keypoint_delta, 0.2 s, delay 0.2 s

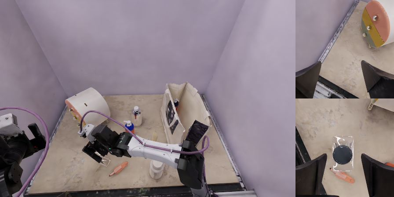R -236 671 303, -72 63 29, 37 0 93, 74. L -455 510 253, -46 43 78, 86 0 51, 87. Camera 839, 1 71 70, 100 -2 0

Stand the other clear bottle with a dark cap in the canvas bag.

R495517499503499505498499494 L500500500
